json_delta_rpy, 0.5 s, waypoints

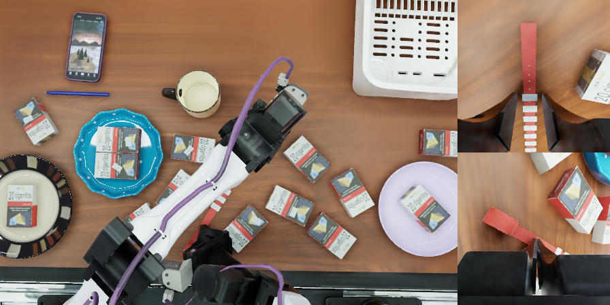R 171 55 18, 38 64 -67, 86 1 50, 0. L 368 -68 16, 28 -19 -94, -54 -84 1, 35. Camera 278 -22 844, 8 2 -100, 0 -100 -2

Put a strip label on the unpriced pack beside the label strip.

{"right": {"position": {"x": -0.3, "y": -0.2, "z": 0.0}, "rotation": {"roll": 0.1, "pitch": 0.0, "yaw": 0.0}, "grip": 0.01}, "left": {"position": {"x": -2.1, "y": 1.5, "z": -1.8}, "rotation": {"roll": 0.3, "pitch": 0.3, "yaw": -0.1}, "grip": 0.12}}
